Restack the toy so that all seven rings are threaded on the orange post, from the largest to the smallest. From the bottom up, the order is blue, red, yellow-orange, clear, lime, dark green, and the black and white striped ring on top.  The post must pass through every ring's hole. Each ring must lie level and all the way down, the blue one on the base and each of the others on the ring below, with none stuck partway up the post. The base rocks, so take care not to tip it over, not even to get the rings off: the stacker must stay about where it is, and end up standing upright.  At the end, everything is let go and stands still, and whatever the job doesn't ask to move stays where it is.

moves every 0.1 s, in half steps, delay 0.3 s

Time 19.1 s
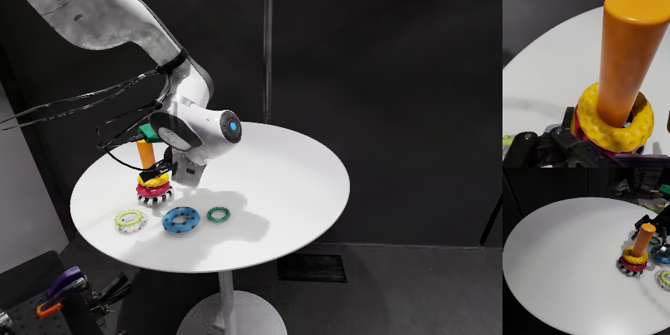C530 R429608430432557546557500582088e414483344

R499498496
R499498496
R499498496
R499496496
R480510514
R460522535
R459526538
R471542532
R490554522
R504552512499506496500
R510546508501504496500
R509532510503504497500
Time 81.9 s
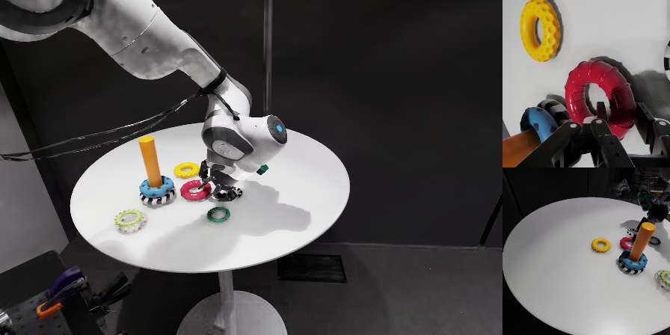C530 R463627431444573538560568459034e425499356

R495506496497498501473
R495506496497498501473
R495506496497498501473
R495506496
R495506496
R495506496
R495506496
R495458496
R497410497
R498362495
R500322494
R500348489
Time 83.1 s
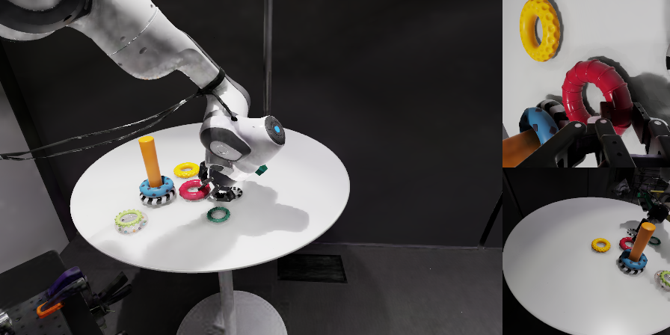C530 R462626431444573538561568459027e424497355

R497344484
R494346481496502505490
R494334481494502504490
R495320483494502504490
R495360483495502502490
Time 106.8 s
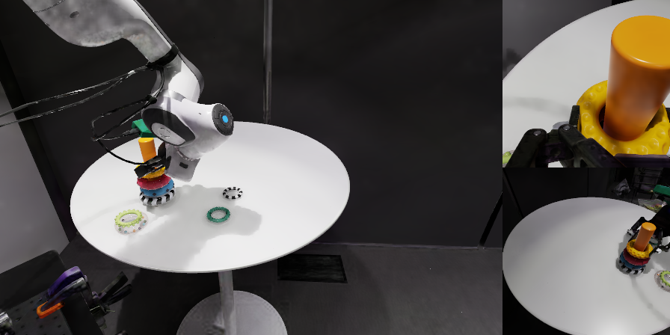C530 R424608432432559544556503583079e413482343

R503502510507502498514
R503500510507502498510
R503500510507502498510
R503500510507502498500
R504500508507500498500
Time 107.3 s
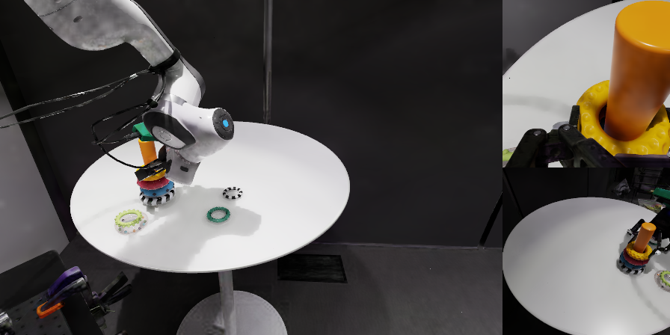C530 R425610432432559544556503583086e414483344

R501502504
hold
hold
hold
hold
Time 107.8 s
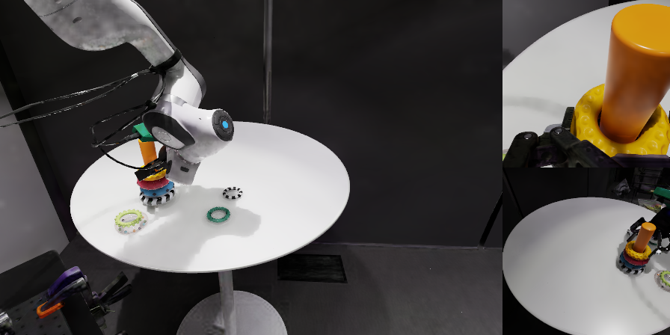C530 R425609433433558546556500583088e414483344

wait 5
R533472478
R567444456
R582450432
R579460416
R563476414
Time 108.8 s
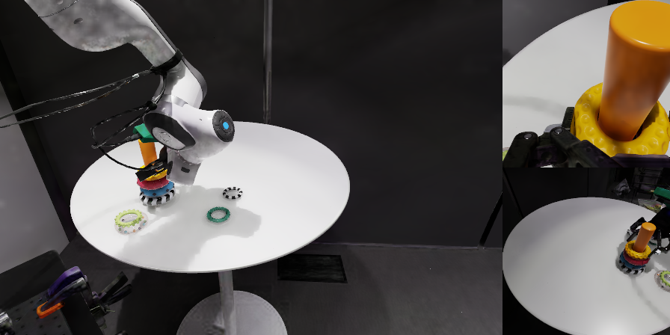C530 R428609432433558547557499582088e415483343

R516500414497496503500
R477518415497494503500
R448528413497494503500
R434532411497494503500
R432530410
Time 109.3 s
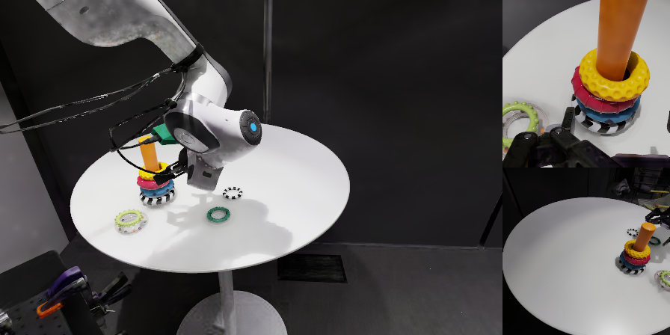C530 R441607420434558549559498581088e417482339

R439524416
R453510434
R460504445
R468500452
R469500457
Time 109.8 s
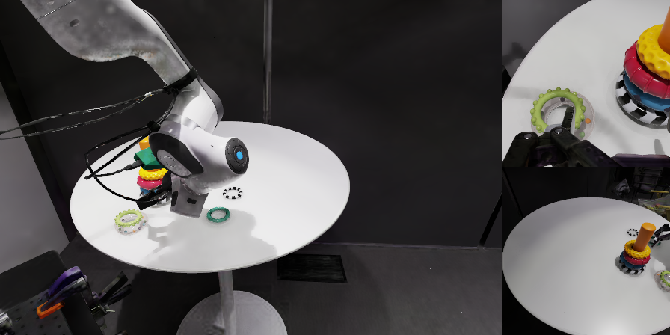C530 R431615407432557545556501583088e417481338

R472500460
R477498464
R479496469
R482494472
R484492473
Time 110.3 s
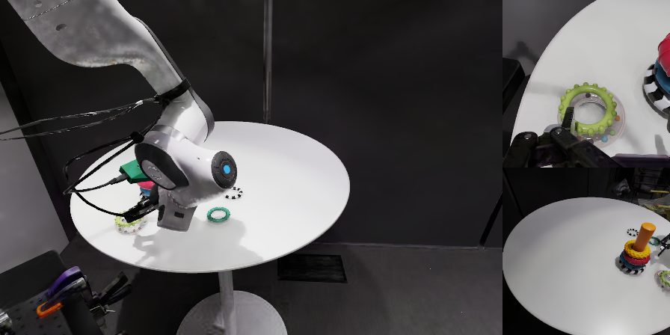C530 R426618401432557545556501583088e416480337

R484492473
R485492476
R488490479
R491488484
R494486487
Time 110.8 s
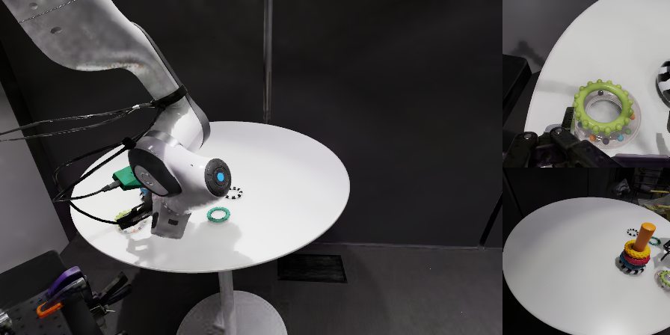C530 R424620398432557545556501583088e416480337

R496484488
R496484488
R496486488
R495486490
R496490492
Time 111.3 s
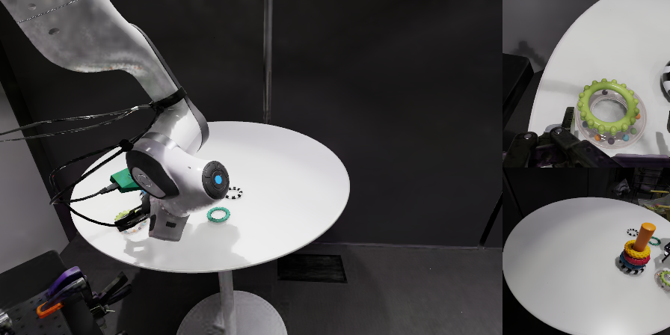C530 R423620397432557545556501583088e416479336

R498494495
hold
hold
R501504503
R501504503
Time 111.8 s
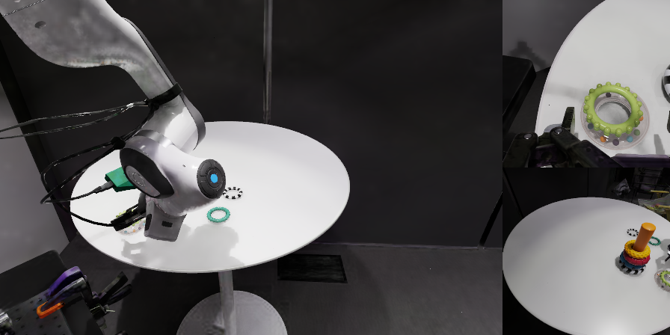C530 R423618396433558546557500582088e414478334

R501504503
R501504503
R501504503
R501504503
R501504503
R501504503
R482522519
R466538537
R452552546
R460560535
R476562519
R494552506
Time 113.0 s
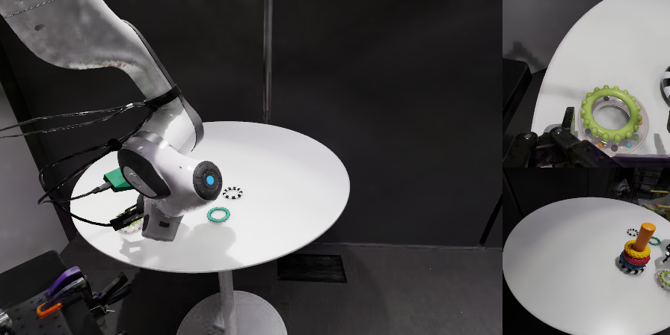C530 R420621399433557548558499582088e415479336

R500540500
R502524501
R503512503
R504504506
R504502506
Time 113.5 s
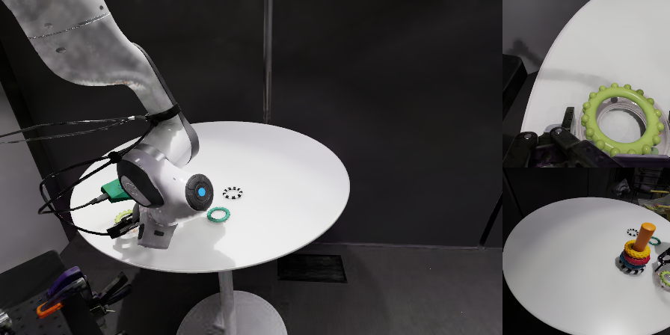C530 R416629400432557546557500582088e417483342

R503502503
hold
hold
hold
R500502500500500500482
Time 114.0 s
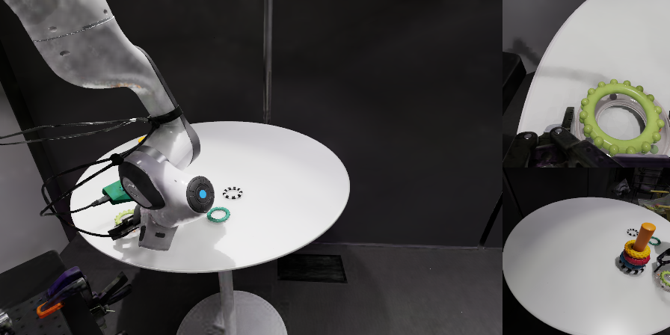C530 R416630401433558546557500582088e418484343

R500500500500500500482
R500500500500500500484
R498500499500500500487
R498500499500500500487
R498500499500500500487
hold
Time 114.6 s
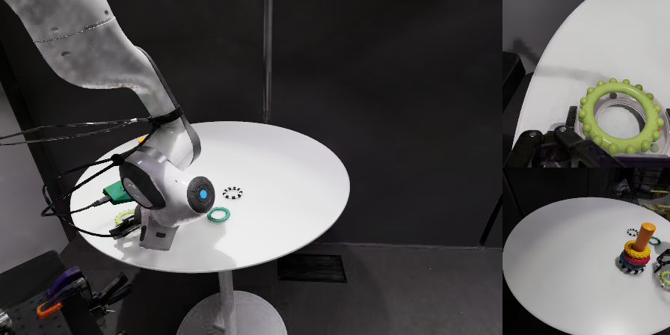C530 R416630401433558546557500582083e417483341

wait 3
R500452500
R499404502
R501358504
R497322503
R491352495
R486350491
R483350488495500502490
R483338489492498504490
R486326493493498502490
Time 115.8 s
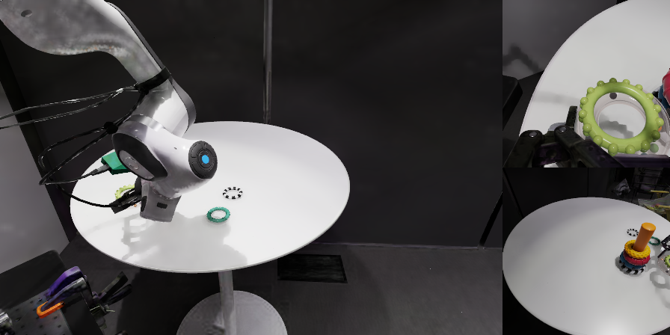C530 R419608405434557548557497582083e407474330

R492332512493500502490
R499342532493500502490
R505398553493500502490
R510450567493498502490
R510494572490496503490
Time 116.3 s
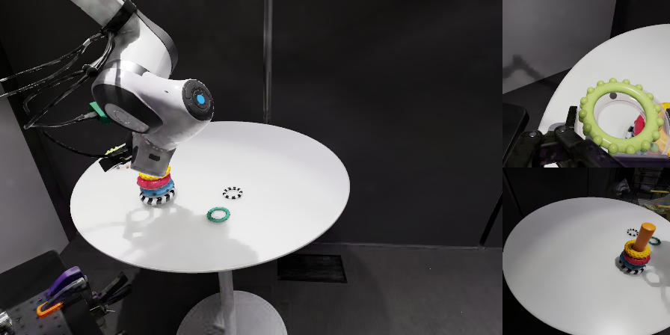C530 R419581410433557549557497582083e396468318

R509512563490498505490
R516522563492500506490
R516520561492502504490
R516516557494502504490
R513510552494502504490
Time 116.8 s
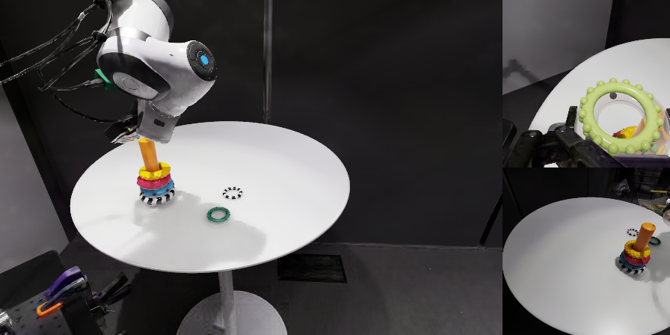C530 R421575421433557547556497583083e396469319

R512504545495502502490
R510502538495502502490
R508500532495502502490
R506500530495502502490
R507500528495504502490
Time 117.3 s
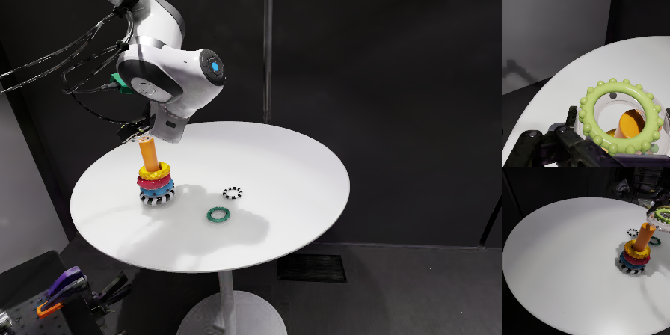C530 R423579428433557547555497583083e401471326

R505500527495504502490
R505498523493504502490
R502496518493502502490
R502494513495502502490
R500494511495502502490
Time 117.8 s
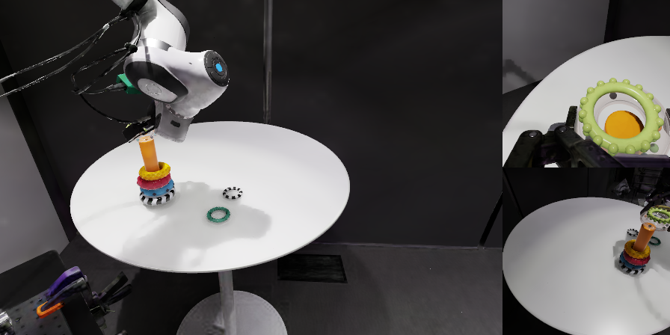C530 R424580432433557547556497583083e403472329

R499494508495504502490
R500494506495504502490
R500494506
R499496504
hold
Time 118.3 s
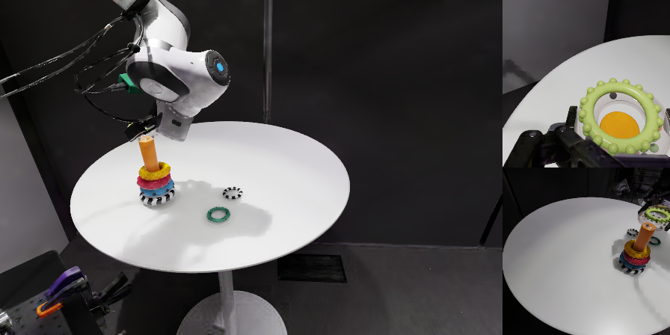C530 R424580433433557547556498583083e403473330

hold
hold
hold
hold
R500508500
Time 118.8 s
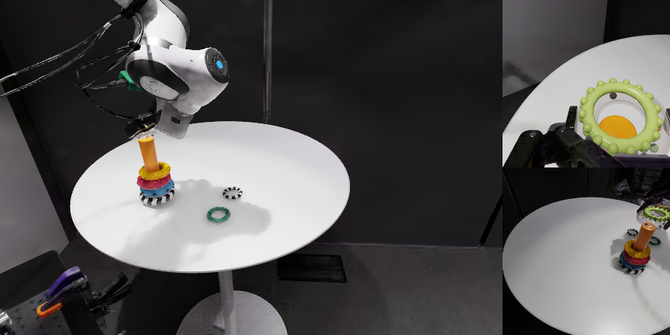C530 R424579434433557547557500582083e403473330

R501516503
R502532501
R500546500
R500556500
R499560502
R501568503
R501570503504496499490
R503566503506496500490
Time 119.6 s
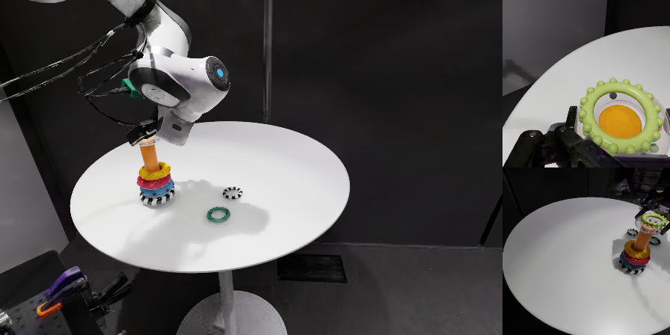C530 R424586433433559546558502582083e405474333

R504556506506496500490
R506546508507498498490
R506532508507498498490
R504526506507498498490
R502520505507498498490
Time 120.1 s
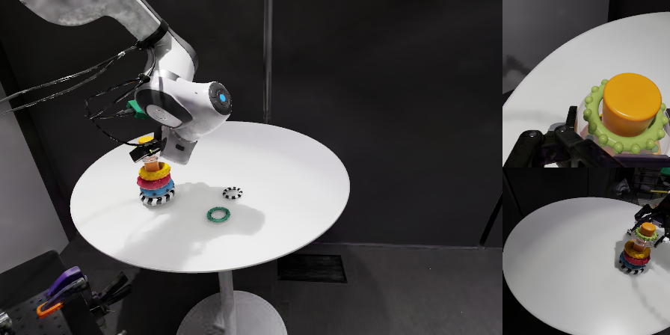C530 R424598433432559545557503582083e409478338

R503520503507498498490
R501520503507498498490
R501518503507498498490
R500518500507498498490
R502512501507498498490
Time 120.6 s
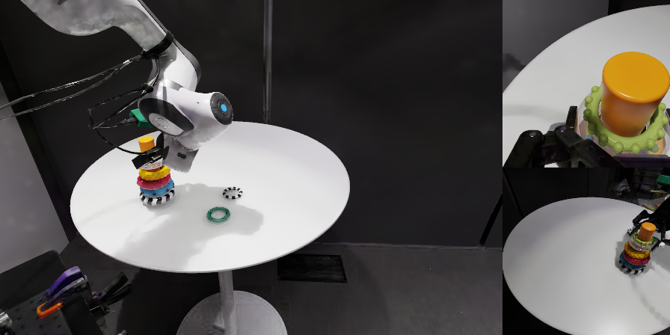C530 R425602433433559545557503582083e411479341

R502508501507498498490
R501504503507498498514
R501502503507498498505
R501502503507498498505
hold
